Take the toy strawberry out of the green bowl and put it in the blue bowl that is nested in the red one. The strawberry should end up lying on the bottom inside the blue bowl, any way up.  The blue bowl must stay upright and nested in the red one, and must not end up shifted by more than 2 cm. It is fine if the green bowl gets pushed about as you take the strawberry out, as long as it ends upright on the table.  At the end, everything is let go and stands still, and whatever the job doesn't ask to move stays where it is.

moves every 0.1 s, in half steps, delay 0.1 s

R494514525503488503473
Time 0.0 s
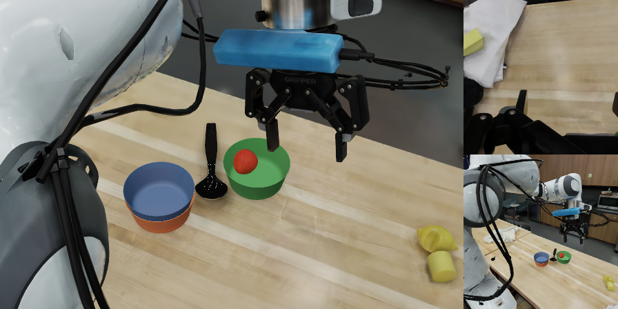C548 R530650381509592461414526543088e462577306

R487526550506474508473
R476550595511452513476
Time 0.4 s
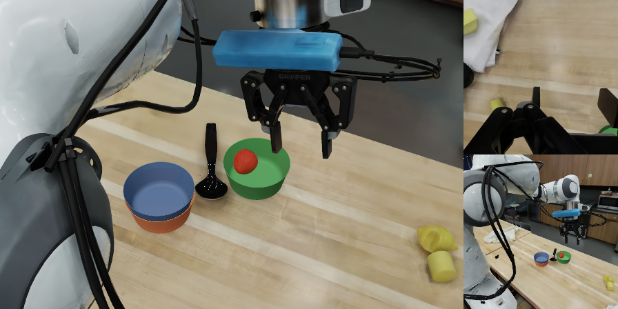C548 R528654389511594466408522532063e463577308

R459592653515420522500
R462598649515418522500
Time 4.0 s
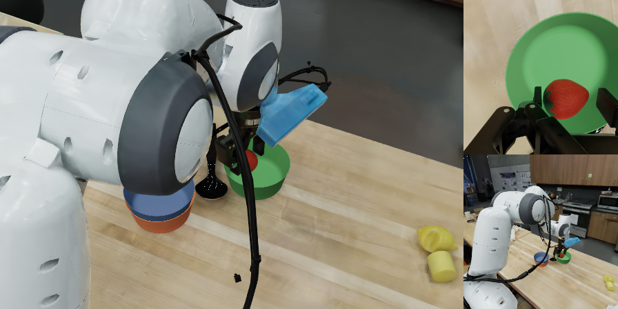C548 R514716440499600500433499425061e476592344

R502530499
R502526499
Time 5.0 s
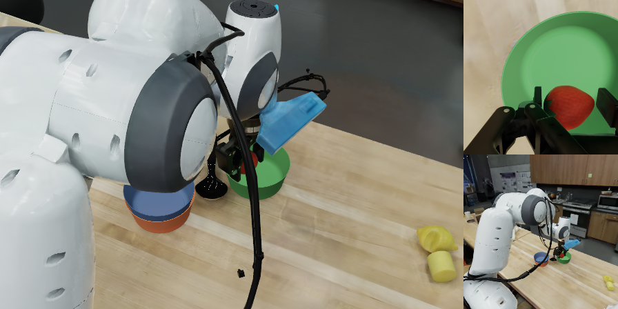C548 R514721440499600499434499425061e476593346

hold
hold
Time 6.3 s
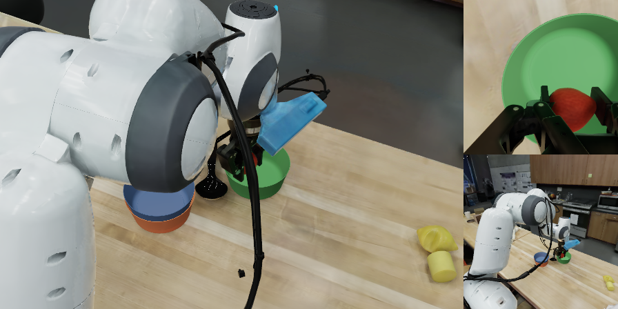C548 R514721440500600499434499425047e477594346

R500498500500502500460
R500498500500502500460
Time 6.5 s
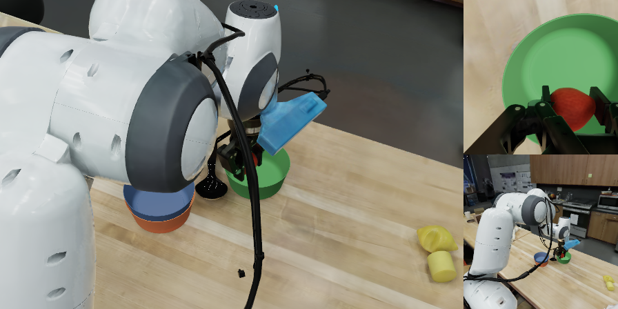C548 R514721440500600499434499425046e477593346

R500498500500502500460
hold
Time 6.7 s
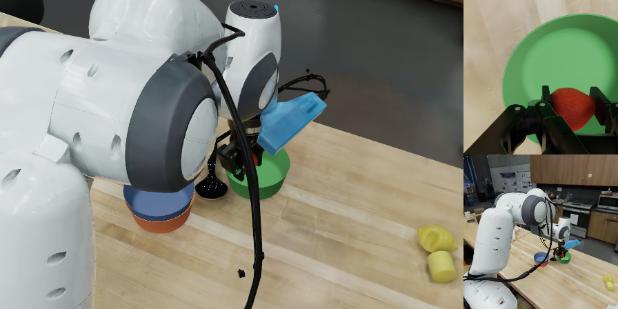C548 R514721440500600499434499425046e477593346

hold
hold
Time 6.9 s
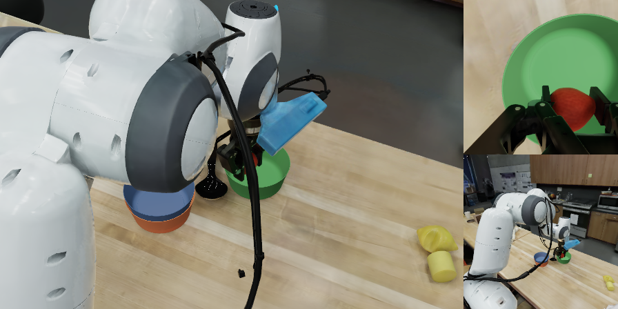C548 R514721440500600499434499425046e477593346

hold
R498472500
R498446500
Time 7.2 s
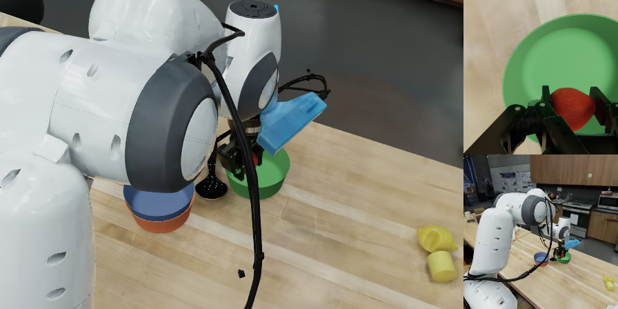C548 R514721440500600499434500425046e476593346

R485404492
R471370482
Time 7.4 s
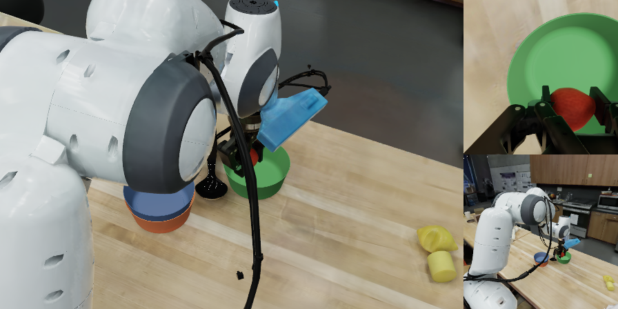C548 R514717440501600500434501425046e476592344

R438366461
R410376442
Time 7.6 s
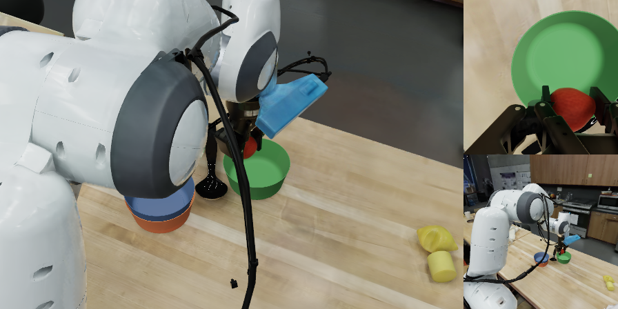C548 R513709440500600501433501425046e474589340

R380412422
R359446404
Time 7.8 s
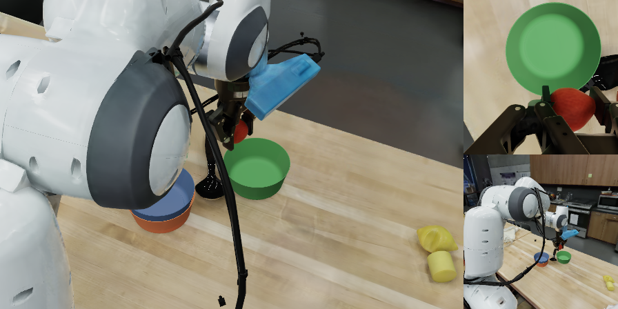C548 R507698438500600501433501425046e471585334

R349482395
R348504391
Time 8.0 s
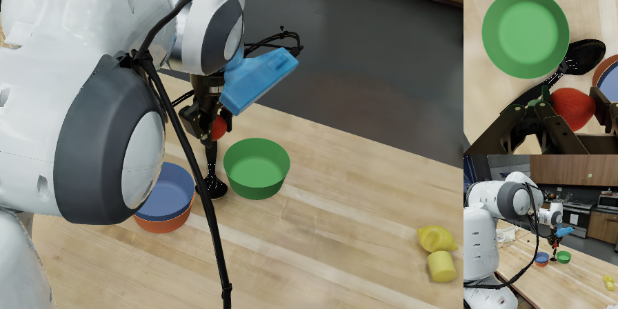C548 R497694434500600501434501425046e466582327

R372526403
R395538419
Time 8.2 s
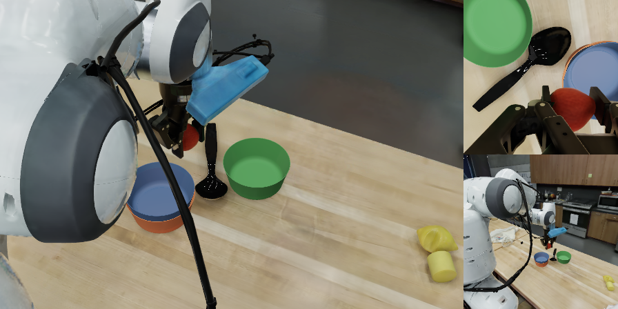C548 R486694427501600499434499425046e463580321

R437532447
R467522467
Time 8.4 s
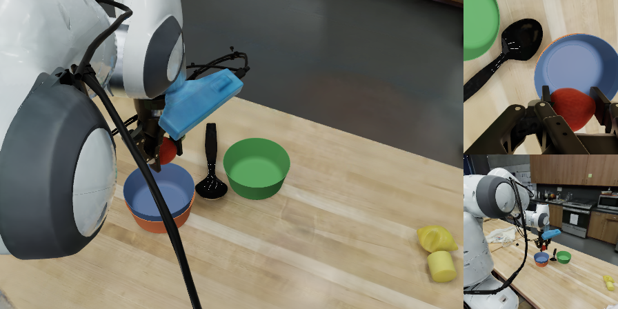C548 R479696422501600498434499425046e460579317

R486510484
R491504494
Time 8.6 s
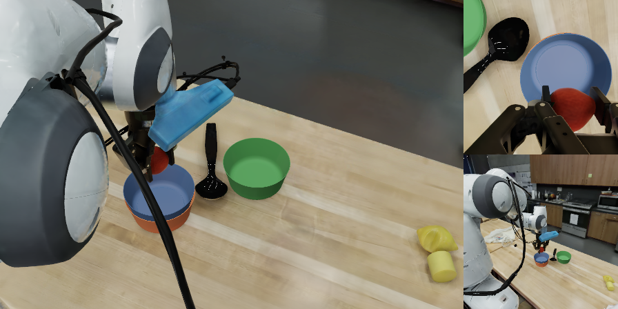C548 R477698419502600498434499425046e459578315

R493502496
R493504496
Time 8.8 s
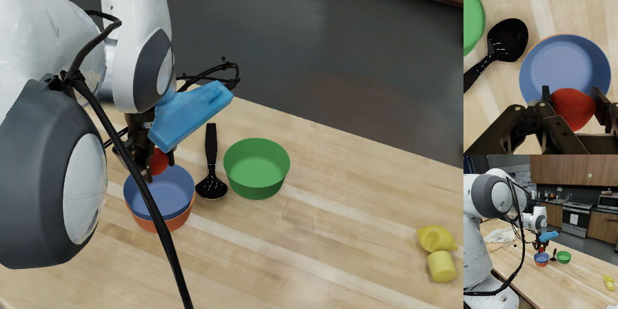C548 R477698419502600498434500425046e459578315

R493504496
R495502497
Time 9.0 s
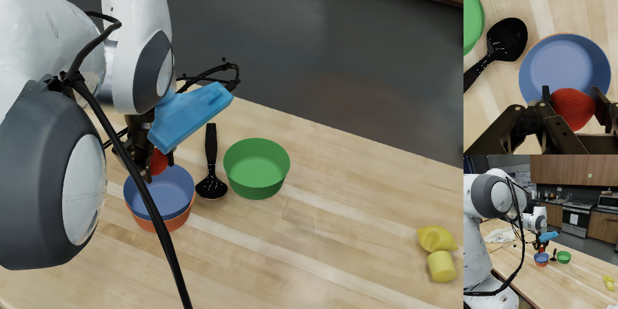C548 R476698419501600499433500425046e459578314

R496500499
hold
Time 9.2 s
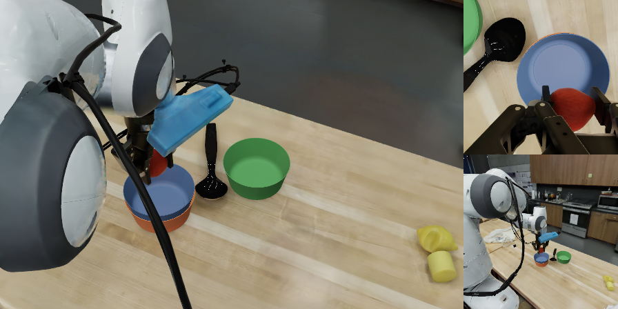C548 R476698418500600499433500426046e459578314

hold
hold
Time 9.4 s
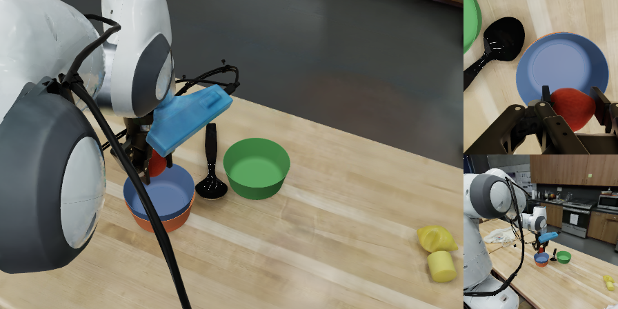C548 R476698418500600499433500426046e459578314

hold
hold
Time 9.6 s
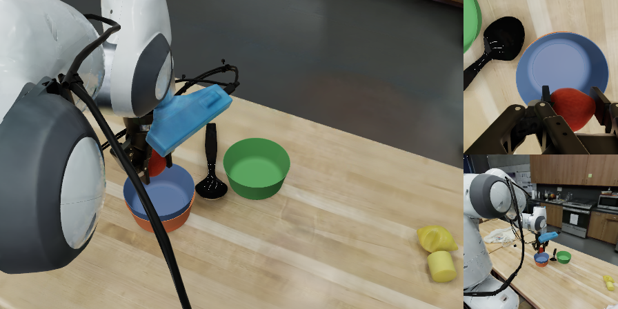C548 R476698418500600499433500426046e459578314

R504530499
R507554498
R507558496
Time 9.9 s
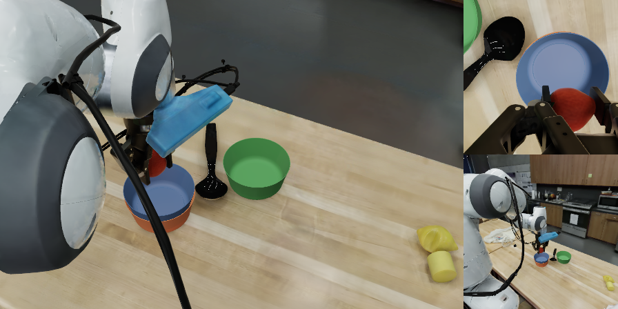C548 R476699418500600500433500426046e459578314

R506566500
R505562503
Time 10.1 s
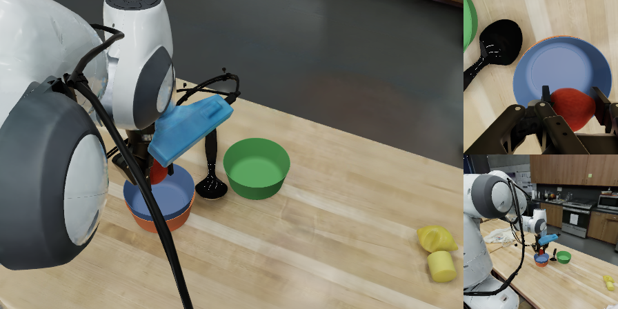C548 R476703417500600500433500426046e459578315

R504558507
R504552509
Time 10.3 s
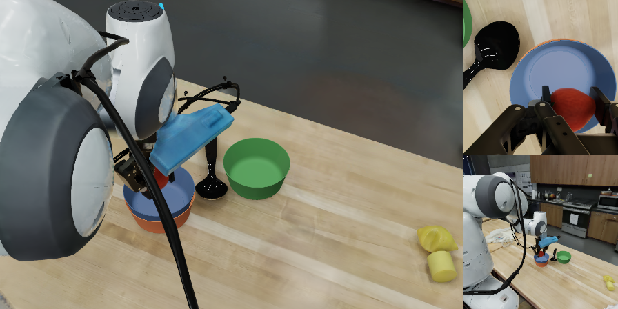C548 R476706417500600500433500426046e460579317

R504544509
R504538509
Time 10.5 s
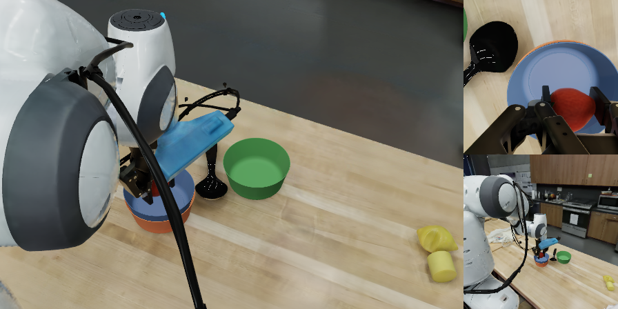C548 R476710417500600500433500426046e461579319

R504534507
R504532507
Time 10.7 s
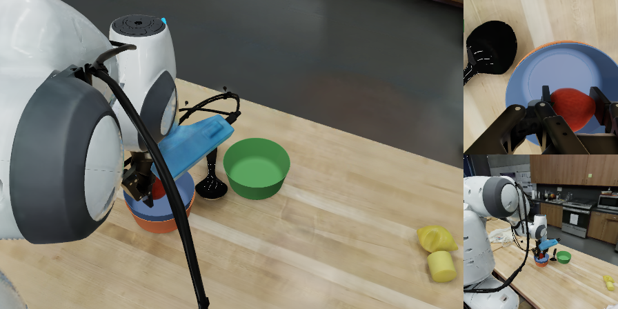C548 R476712417499600500433500426046e461580321

R505532505
R505530505
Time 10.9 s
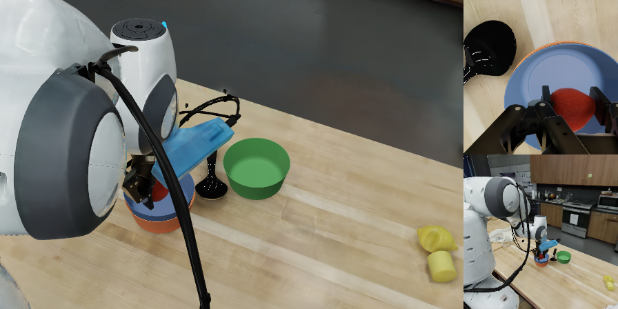C548 R476713417499600500433500426046e461580322

R507526506
R506520508
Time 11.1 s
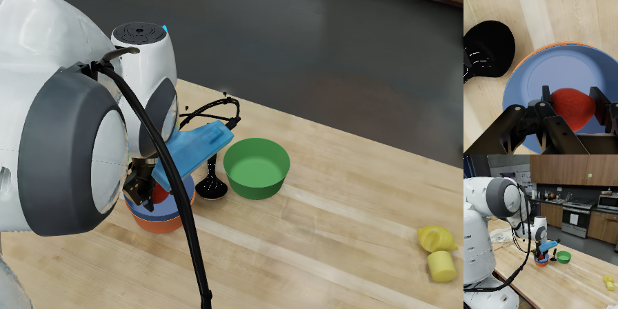C548 R476714417499600500433500426046e462580322

R506516508
R506512508
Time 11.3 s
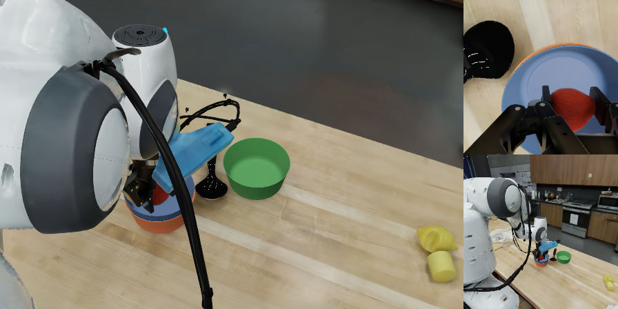C548 R476715417499600500433499426046e462580323

R506512508
R506512508
R506510508
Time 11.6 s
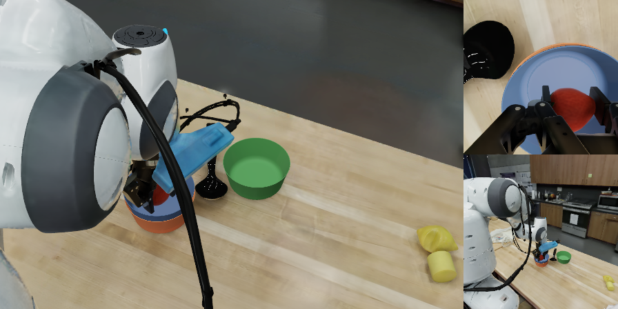C548 R476715417499600500433500426046e462580323

R504508507
R504504507
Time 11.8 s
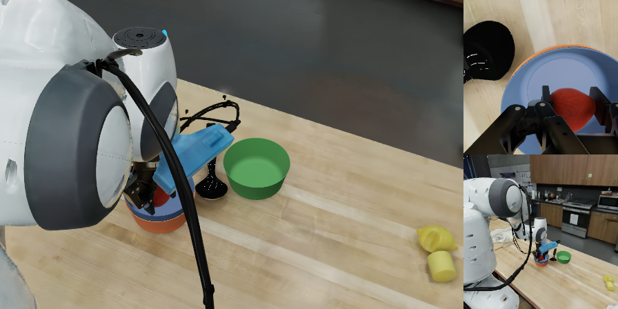C548 R476716417500600500434500425046e462581324

R502500507
R503498505
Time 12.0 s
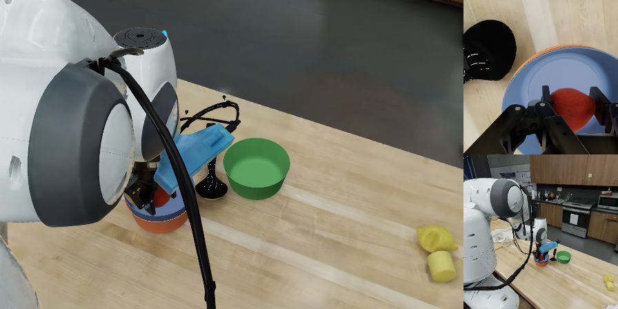C548 R476717418500600499434499425046e462581325

R501496502
hold
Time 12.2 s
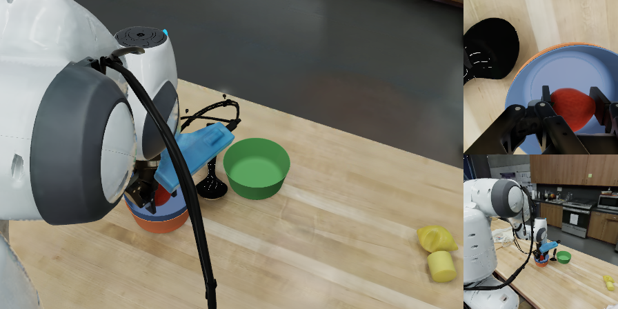C548 R476717418500600500434500425046e462581325

R501498496
R501498496
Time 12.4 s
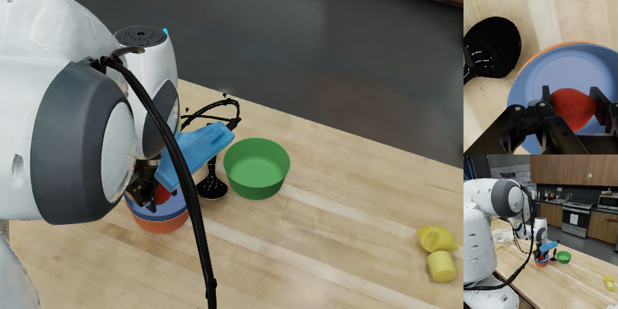C548 R477717419500600500434500425046e462581325

R499498496
R499498496
R499498496
R499498496
R499498496
R497498495500500500518
R497498495500500500518
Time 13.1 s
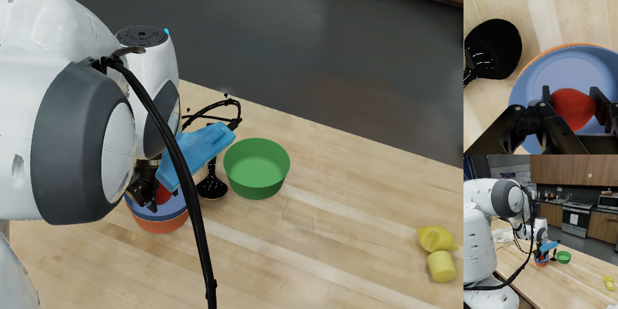C548 R477717419500600500434500425046e463581325

R497498495500500500518
R497498495500500500511
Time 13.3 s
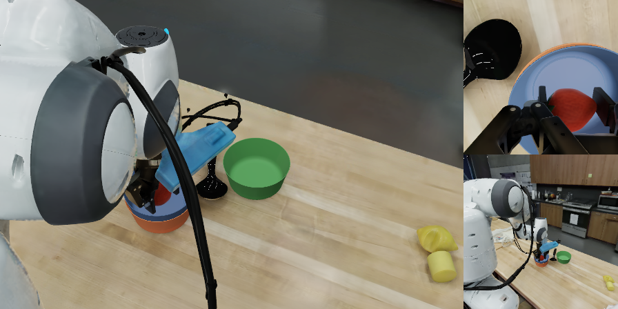C548 R477717419500600500434500425058e463581325

R497498495
R499498496
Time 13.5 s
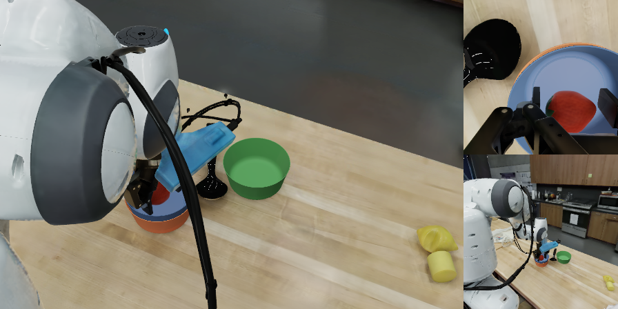C548 R477717418500600500434500425064e462581325

hold
hold
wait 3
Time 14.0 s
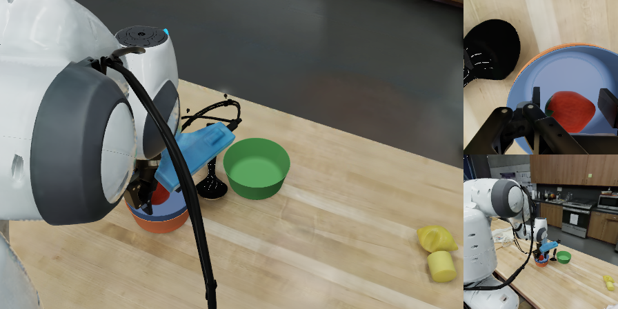C548 R477717418500600499434500425064e462581325

hold
R500454500
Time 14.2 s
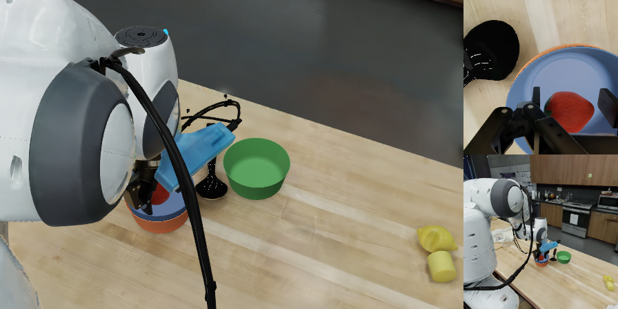C548 R477717418500600500434500425064e462581325

R500410502
R500370502
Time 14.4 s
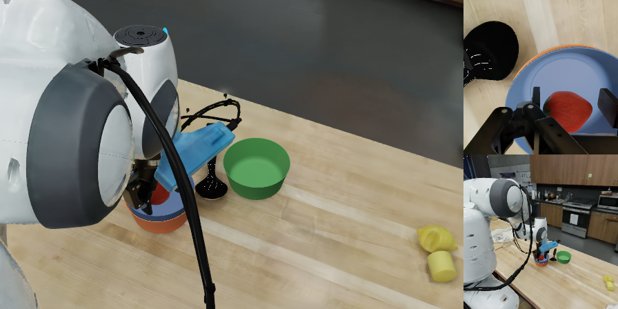C548 R477715417500600499434500425064e462580323

R499344506
R496380507
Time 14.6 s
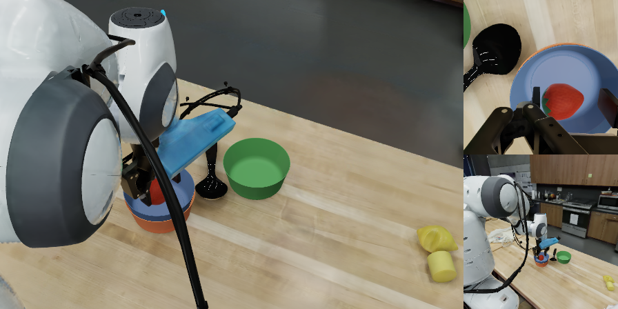C548 R477706417501600499434500425064e460579318

R494428507
R492474508
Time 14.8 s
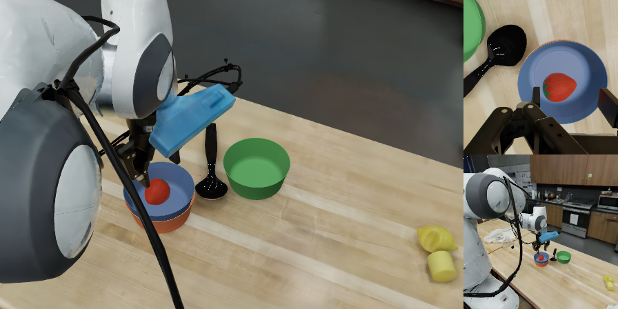C548 R478695417502600500434502425064e458578311

R491502510499500506500
R491510512499500506500
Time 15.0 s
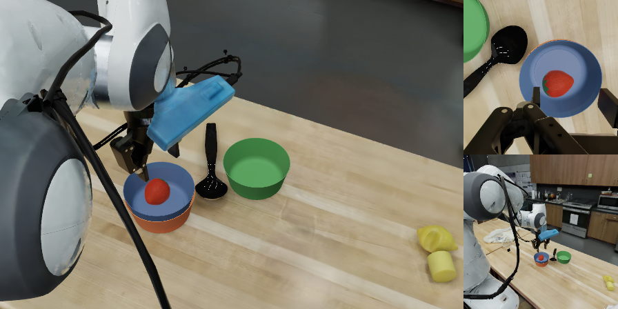C548 R478693416503600500434502425064e458577309

R493510513499500506500
R493510513
